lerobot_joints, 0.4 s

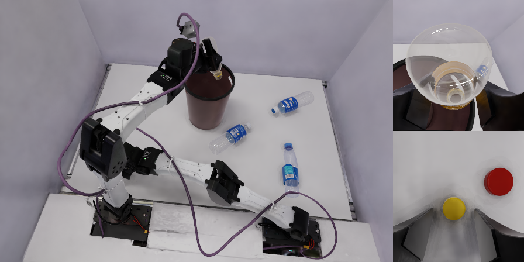R joints 75 163 151 -30 0 -9, 186 351 22, 20 71 -67, 98 -16 13, 57. L joints -28 102 93 -1 0 -31, 485 28 341, 87 -46 -16, -33 -80 50, 56. Camera -142 38 900, 51 3 -86, 9 -100 2
{"right_j1.pos": 74.9, "right_j2.pos": 163.1, "right_j3.pos": 151.2, "right_j4.pos": -30.4, "right_j5.pos": 0.5, "right_j6.pos": -9.3, "right_grip.pos": 66, "left_j1.pos": -27.6, "left_j2.pos": 101.7, "left_j3.pos": 93.1, "left_j4.pos": -1.0, "left_j5.pos": -0.2, "left_j6.pos": -30.7, "left_grip.pos": 65}

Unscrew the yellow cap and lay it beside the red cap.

{"right_j1.pos": 74.9, "right_j2.pos": 162.1, "right_j3.pos": 150.4, "right_j4.pos": -30.2, "right_j5.pos": 0.7, "right_j6.pos": -9.5, "right_grip.pos": 65, "left_j1.pos": -27.6, "left_j2.pos": 101.7, "left_j3.pos": 93.1, "left_j4.pos": -1.1, "left_j5.pos": -0.2, "left_j6.pos": -30.7, "left_grip.pos": 100}
